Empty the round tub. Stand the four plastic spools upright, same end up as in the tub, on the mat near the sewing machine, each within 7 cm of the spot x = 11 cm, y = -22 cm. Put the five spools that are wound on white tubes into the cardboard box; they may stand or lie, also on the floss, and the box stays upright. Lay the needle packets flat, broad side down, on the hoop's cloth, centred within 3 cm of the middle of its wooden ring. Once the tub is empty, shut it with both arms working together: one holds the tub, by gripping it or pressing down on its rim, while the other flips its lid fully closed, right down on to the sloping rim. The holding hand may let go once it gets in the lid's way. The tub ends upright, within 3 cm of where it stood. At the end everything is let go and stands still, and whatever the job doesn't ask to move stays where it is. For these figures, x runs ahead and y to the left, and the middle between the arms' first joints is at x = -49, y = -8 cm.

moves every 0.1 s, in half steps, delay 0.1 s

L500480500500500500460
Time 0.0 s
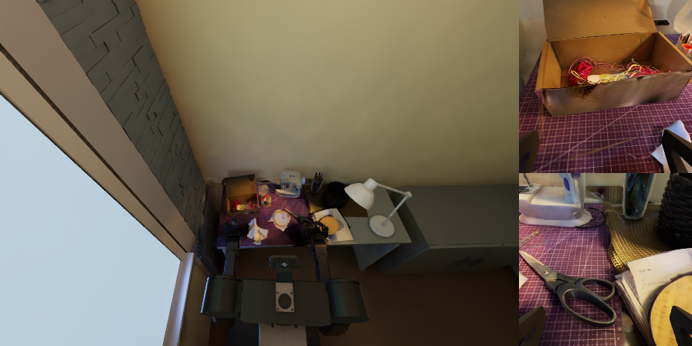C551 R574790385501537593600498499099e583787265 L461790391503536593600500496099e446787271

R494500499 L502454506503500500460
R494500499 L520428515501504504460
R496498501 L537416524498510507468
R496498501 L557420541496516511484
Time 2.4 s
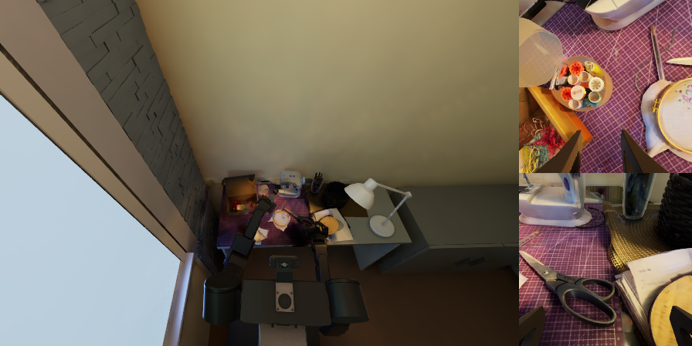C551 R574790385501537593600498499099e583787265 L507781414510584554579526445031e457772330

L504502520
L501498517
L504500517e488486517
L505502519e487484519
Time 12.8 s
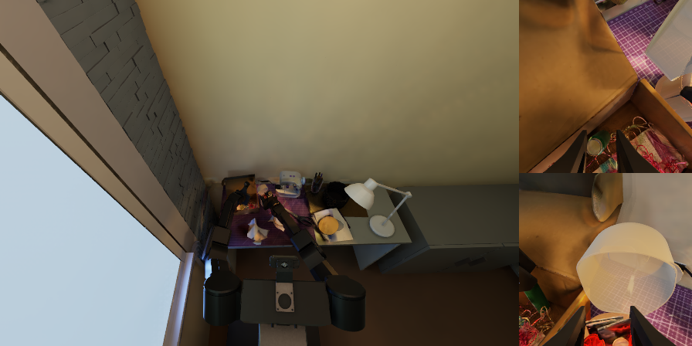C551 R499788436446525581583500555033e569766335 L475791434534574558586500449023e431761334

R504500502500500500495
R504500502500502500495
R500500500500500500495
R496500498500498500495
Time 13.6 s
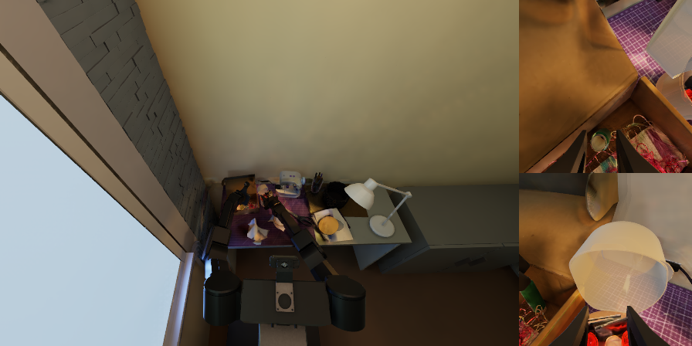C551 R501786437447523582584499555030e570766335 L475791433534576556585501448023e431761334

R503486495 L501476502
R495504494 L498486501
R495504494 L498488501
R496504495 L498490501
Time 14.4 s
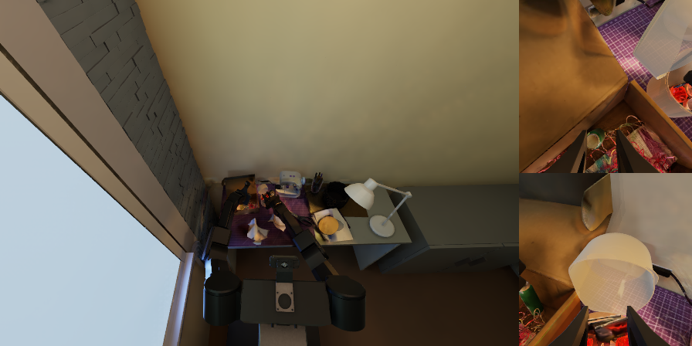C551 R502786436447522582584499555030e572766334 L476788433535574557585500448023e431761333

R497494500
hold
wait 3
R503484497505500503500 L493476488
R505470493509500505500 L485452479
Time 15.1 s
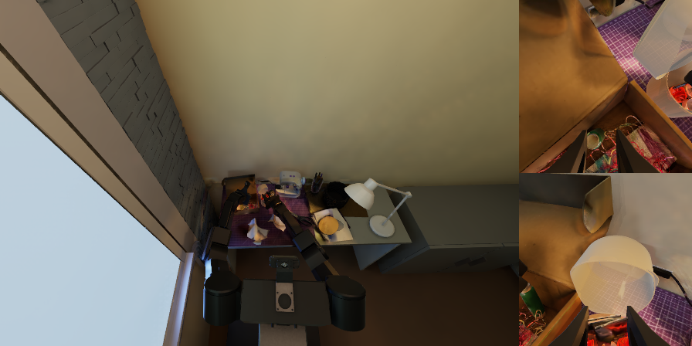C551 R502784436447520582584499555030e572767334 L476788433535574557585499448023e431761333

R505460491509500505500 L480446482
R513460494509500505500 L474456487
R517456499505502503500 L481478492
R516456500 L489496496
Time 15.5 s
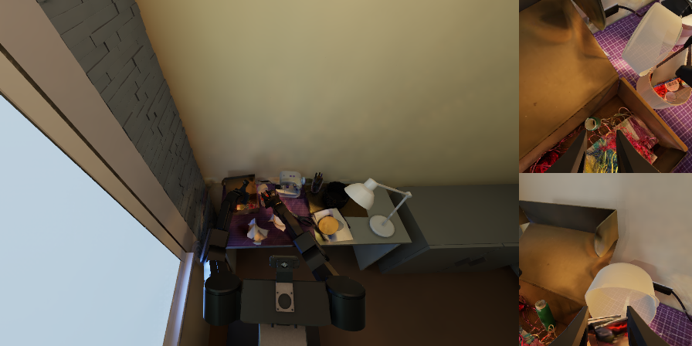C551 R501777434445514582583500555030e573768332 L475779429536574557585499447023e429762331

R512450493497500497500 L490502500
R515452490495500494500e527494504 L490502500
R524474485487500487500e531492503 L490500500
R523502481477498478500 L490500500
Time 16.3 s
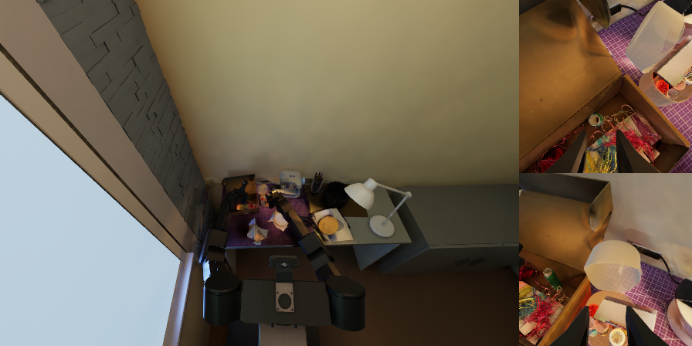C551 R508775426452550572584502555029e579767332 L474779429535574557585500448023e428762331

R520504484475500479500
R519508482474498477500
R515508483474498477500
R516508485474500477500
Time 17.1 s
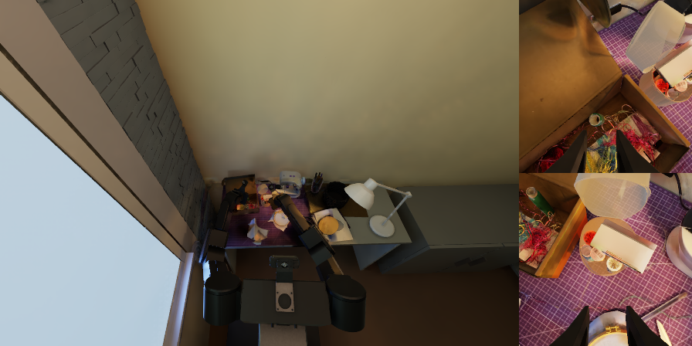C551 R515780417471585544584501555029e580761338 L473779429535574557585500448023e428762331

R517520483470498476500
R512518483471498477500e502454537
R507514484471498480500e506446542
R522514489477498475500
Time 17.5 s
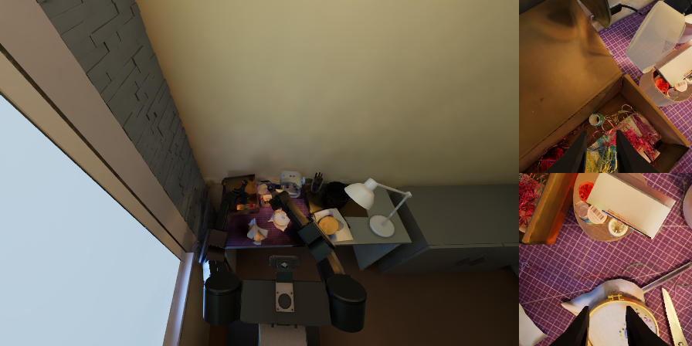C551 R517784411482596522583503555029e580754344 L473779429535574557585500448023e428762331

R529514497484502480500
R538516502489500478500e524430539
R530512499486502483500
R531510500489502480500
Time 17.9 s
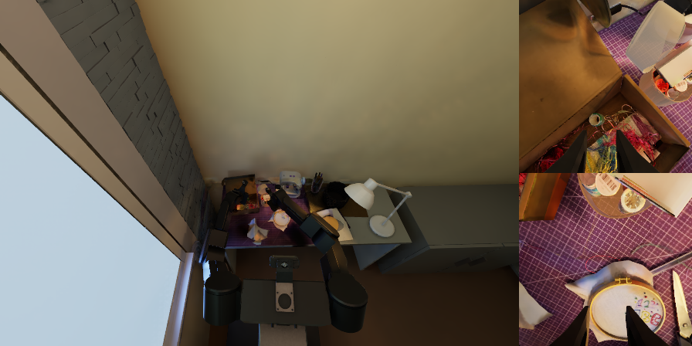C551 R518787408492599507583503556029e582742352 L473779429535574557585500448023e428762331

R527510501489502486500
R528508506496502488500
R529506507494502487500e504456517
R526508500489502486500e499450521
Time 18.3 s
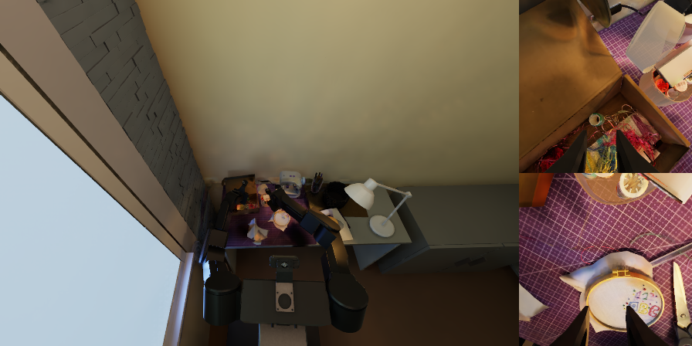C551 R519788406496600499583504556029e581736355 L473779429535574557585500448023e428762331

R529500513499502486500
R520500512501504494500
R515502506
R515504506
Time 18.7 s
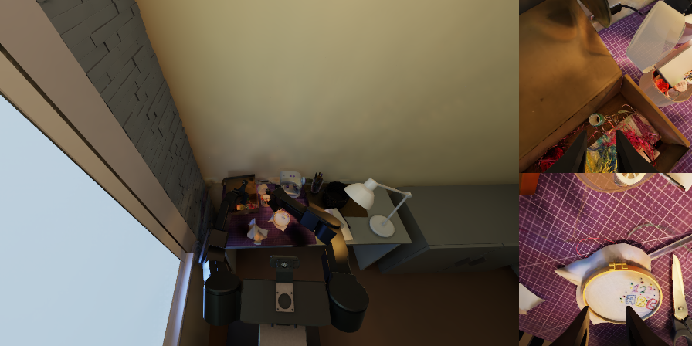C551 R520788406500600496583502556029e581731357 L473779429535574557585500448023e428762331

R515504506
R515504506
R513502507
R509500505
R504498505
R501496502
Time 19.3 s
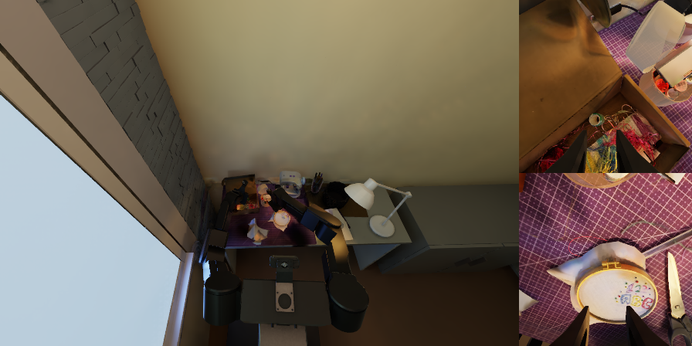C551 R522789407501600496584501555029e581731357 L473779429535574557585500448023e428762331

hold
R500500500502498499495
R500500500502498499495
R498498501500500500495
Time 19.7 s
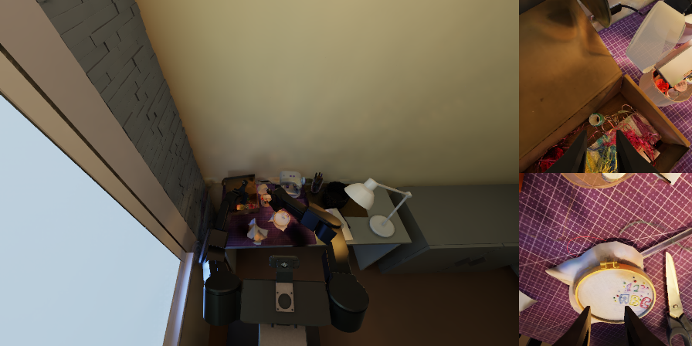C551 R523789407502600496583500555024e581730357 L473779429535574557585500448023e428762331

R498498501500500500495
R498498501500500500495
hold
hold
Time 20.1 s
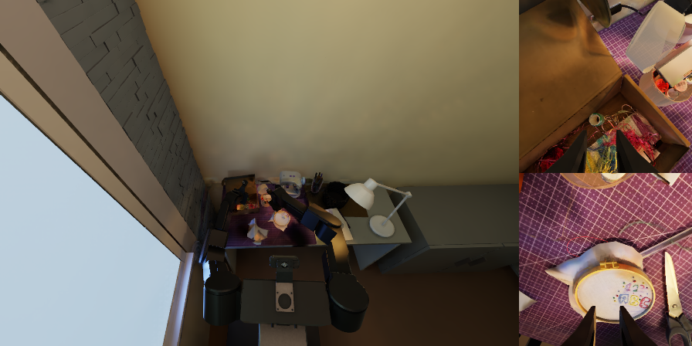C551 R523789407502600496583500555018e581730357 L473779429535574557585500448023e428762331

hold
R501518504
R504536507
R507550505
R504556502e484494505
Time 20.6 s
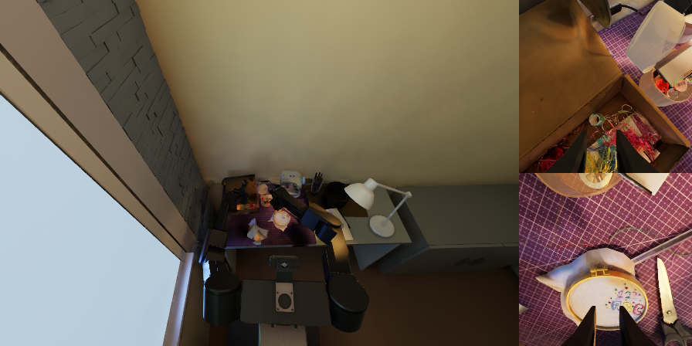C551 R525791410502600498584500554018e581730357 L473779429535574557585500448023e428762331

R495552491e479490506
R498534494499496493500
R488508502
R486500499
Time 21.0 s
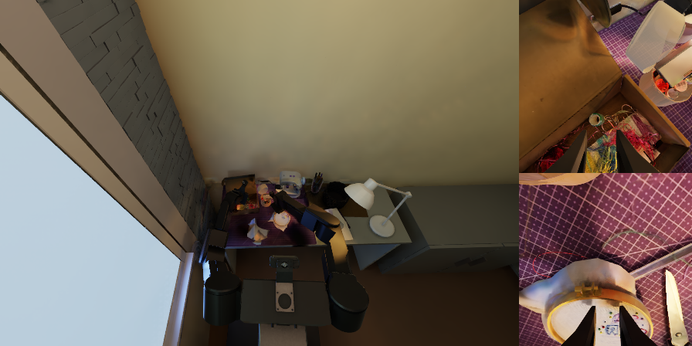C551 R526800409502600496584500554018e580730358 L473779429535574557585500448023e428762331

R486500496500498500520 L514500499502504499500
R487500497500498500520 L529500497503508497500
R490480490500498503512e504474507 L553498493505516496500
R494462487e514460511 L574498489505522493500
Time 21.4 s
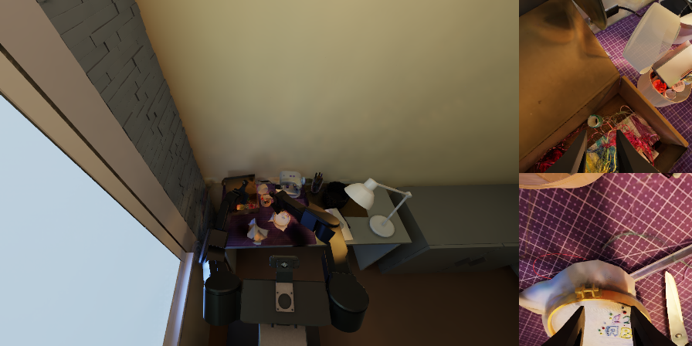C551 R525800408501600494585502552037e581728358 L476779428538573557583501444023e428762331

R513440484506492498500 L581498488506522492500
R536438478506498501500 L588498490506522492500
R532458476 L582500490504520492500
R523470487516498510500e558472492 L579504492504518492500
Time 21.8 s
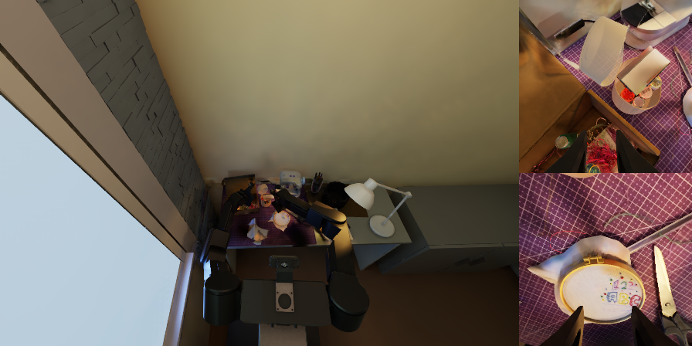C551 R530789406502600498584499554038e588722358 L487780426548569554574501433023e430762332

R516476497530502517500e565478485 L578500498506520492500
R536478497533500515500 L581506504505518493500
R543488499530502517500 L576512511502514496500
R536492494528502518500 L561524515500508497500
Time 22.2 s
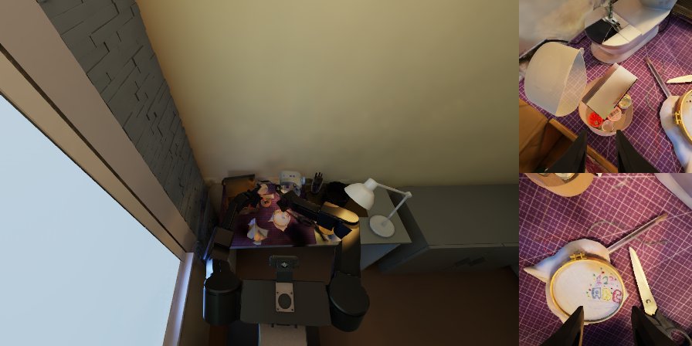C551 R534783409490597523586497551038e601720354 L499781426557565551566501425023e434762334

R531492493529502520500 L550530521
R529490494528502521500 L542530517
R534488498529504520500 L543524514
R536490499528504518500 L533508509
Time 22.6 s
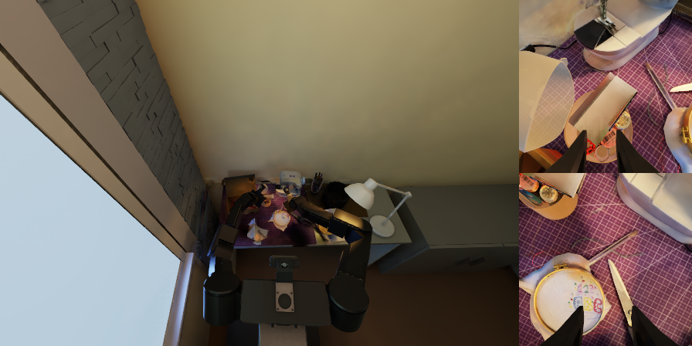C551 R541780411478586546588497548038e613723347 L503787430557565551566500425023e438761337

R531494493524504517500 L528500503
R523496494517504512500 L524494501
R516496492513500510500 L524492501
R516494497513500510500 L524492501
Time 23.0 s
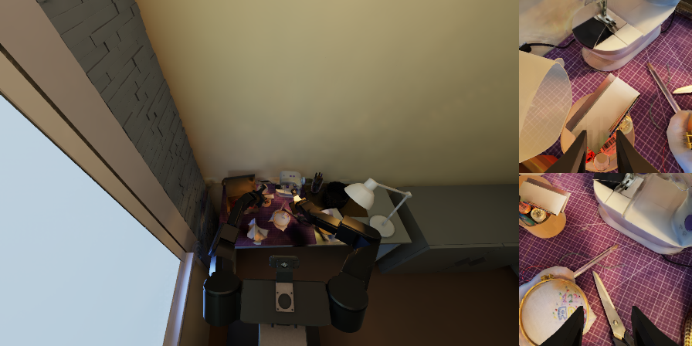C551 R545778412471576559589498546038e620727340 L504788430557565550566500425023e439760338

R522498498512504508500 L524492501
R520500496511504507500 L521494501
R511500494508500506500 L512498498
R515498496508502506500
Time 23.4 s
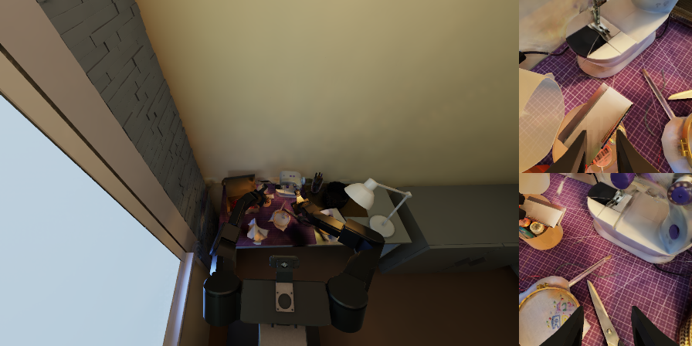C551 R547777413468569565589499545038e623729337 L507787430558564550565500424023e441760339

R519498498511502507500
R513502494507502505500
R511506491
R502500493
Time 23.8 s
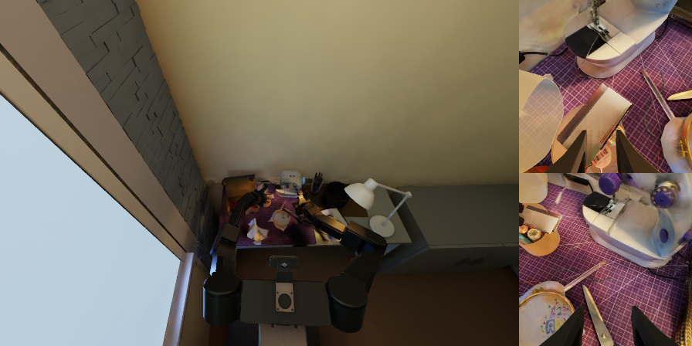C551 R549777413467565569590499544038e625730335 L507787430558564550565500424023e441760339

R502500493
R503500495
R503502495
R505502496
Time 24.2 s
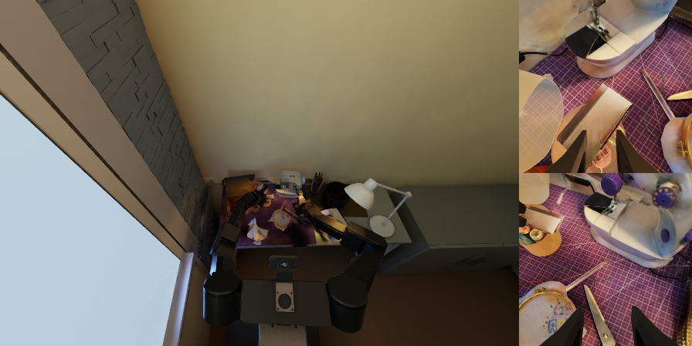C551 R549776413467565569590500544038e625730335 L507787430558564550565500424023e441760339

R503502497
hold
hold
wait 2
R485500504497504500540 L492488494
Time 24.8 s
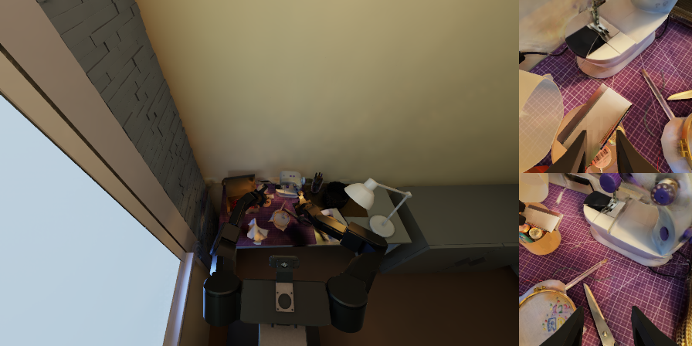C551 R550776412467565569590500544038e625730335 L507787430558564550565500424023e441760339

R469500507493508498540 L483476485
R439496511492510499528 L464464472
R410494514490510500509 L448462462
R426488514494506499500 L439486467
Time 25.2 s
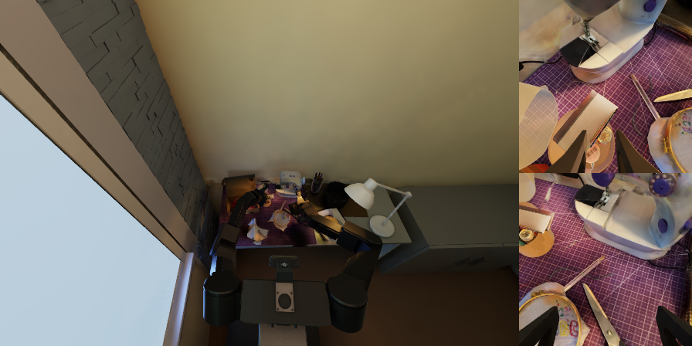C551 R544777413475570567594502534079e618732339 L506780425560564549564499423023e438762337

R439492517495508497500 L432492468
R444502517489516496500 L437486458
R433500519490512498500 L435488458
R413492517490510498500 L429494457
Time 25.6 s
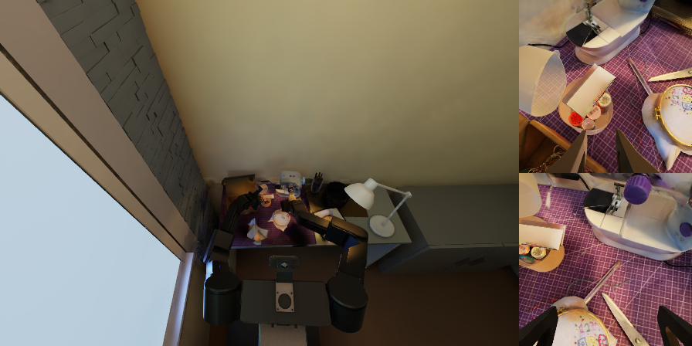C551 R536777416482574565597502524079e607733346 L497779420559564549564499423023e432764330

R421496520488516494500 L433488456
R432494522493512495500e413498535 L445490465
R430496521493512495500e407498529 L452494472
R434506520486518496500 L461494475
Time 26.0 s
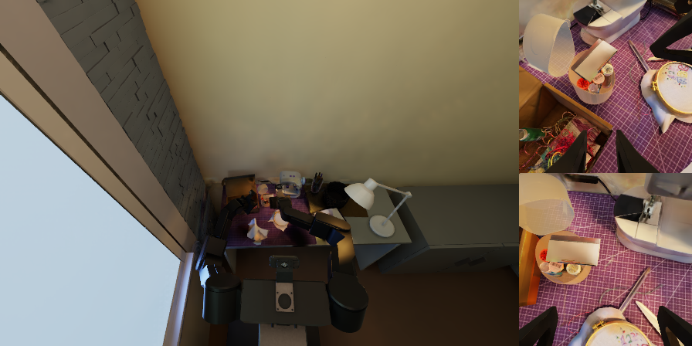C551 R522777418491579560599501513079e589733354 L487777412559564550565499424023e424766322

R446500519492512499500 L469496481
R453496525496508498500 L477500491
R470512527495510497500 L485500494
R480510526495510497500 L485500494
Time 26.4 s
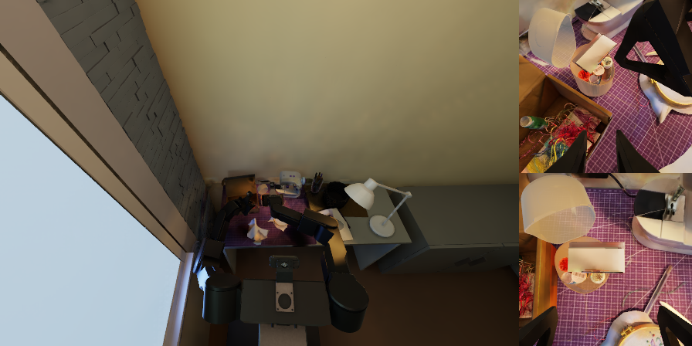C551 R514779421496582557600500506079e577733357 L485776410559564550565500424023e422766320

R475506520 L485502494
R485506525 L486502499
R493510523 L492502499
R490510516
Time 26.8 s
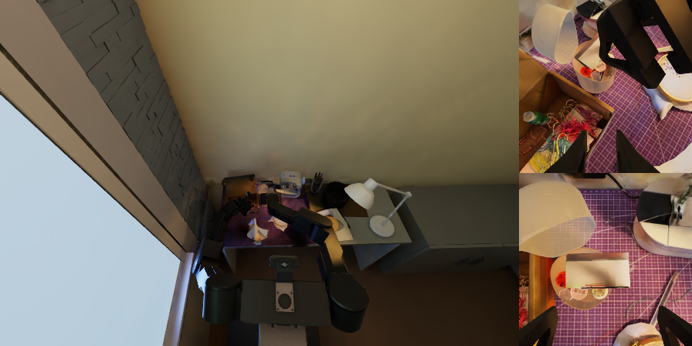C551 R512782426499583556600499503079e572732358 L483776410558564550565500424023e421765320

R486504509
R485502507
R485504510
R485506510
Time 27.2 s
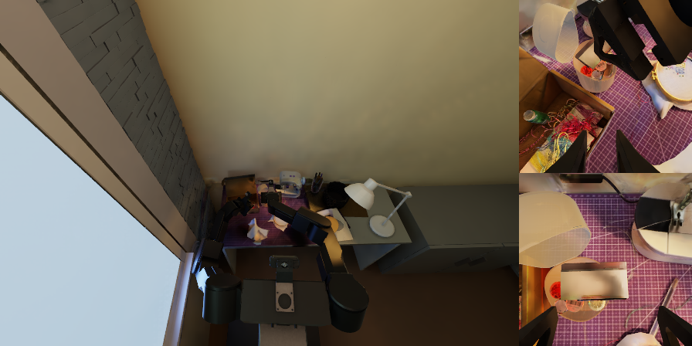C551 R512783428499583556600499503079e570733358 L483777410558564550565500424023e420765320

R485508510
R486508509
R487506503
R487504497
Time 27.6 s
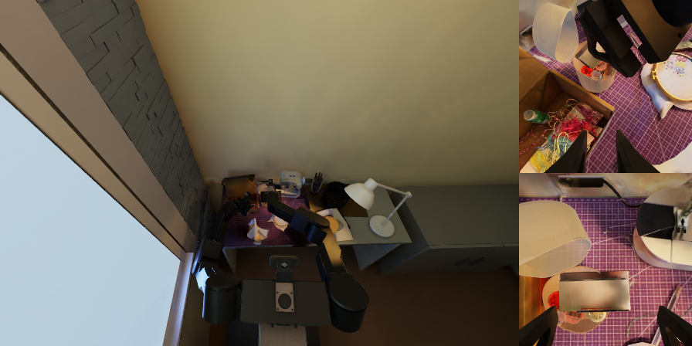C551 R512784430500583556600499503079e569733358 L483777410558564550565500424023e420765320

R485502497
R483502495
R483502495
R483502495
R487500497
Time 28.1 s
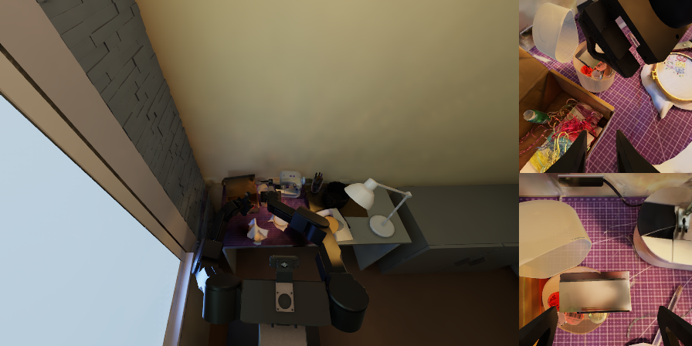C551 R511784430499583556600499503079e568733358 L483777410558564550565500424023e420765320

hold
hold
hold
hold
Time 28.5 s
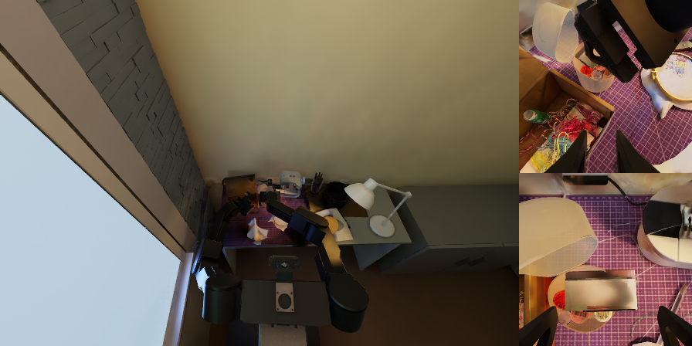C551 R511784430499583556600499503079e567733358 L483777410558564550565500424023e420765320

hold
R492508506500498500500
R487516513500496500500
R493520513
R503522513
R508526509
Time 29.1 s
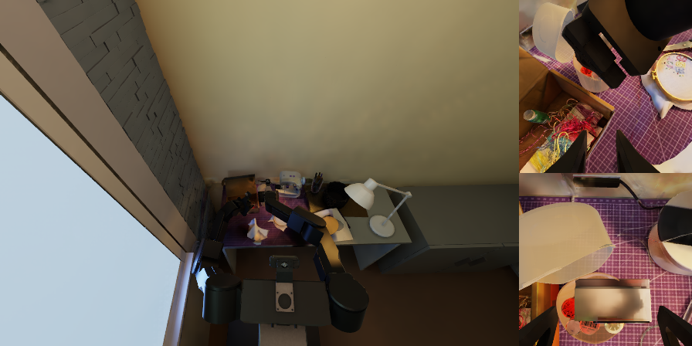C551 R508787433497583556600500506079e564733358 L483777410558564550565500424023e420765320

R508526506
R503522503
R501516502
R501510502
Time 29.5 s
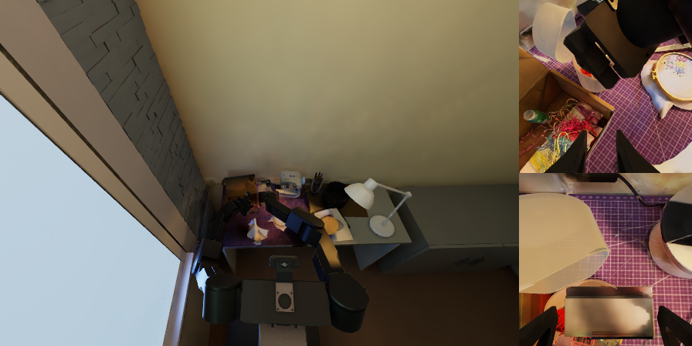C551 R509791434498583556600499505079e563734357 L483777410558564550565500424023e420765320

R503508500
R503504500500500500495
R500504500500500500495
R502502499500500500495
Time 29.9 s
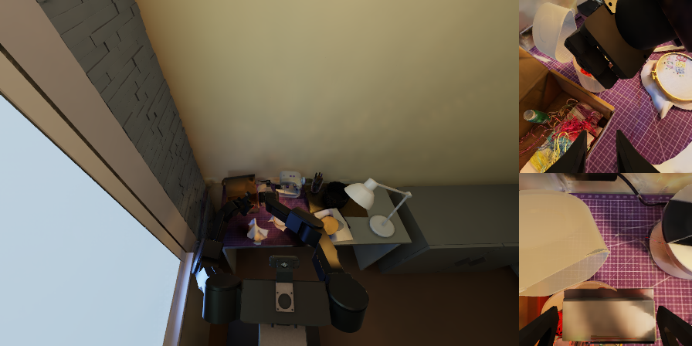C551 R509791434498583556600499505076e562734357 L483777410558564550565500424023e420765319

R502502499500500500495
R499502498500500500495
R502502499500500500495
R499500498500500500495
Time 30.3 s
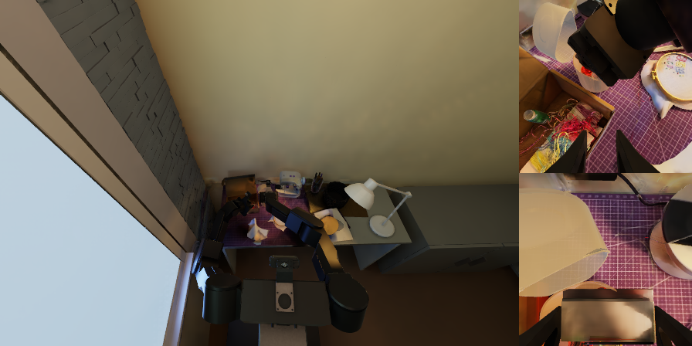C551 R509792434498583556600499505070e562734357 L483777410558564550565500424023e420765319

R502500499500500500495
R500502500500500500495
R503492497500500500508
R504482492
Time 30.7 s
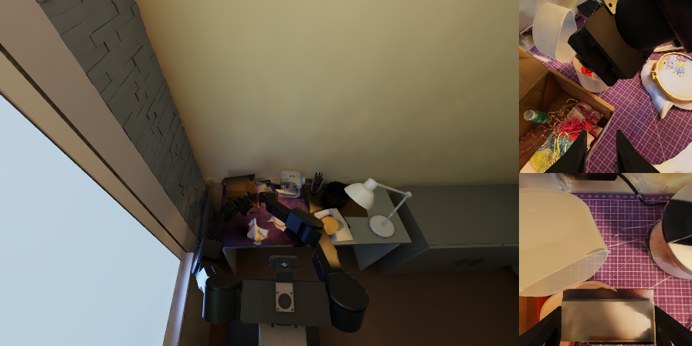C551 R509791434498583556600499505069e562734357 L483777410558564550565500424023e420765319

R502472490
R509468492
R517476502
R515486506
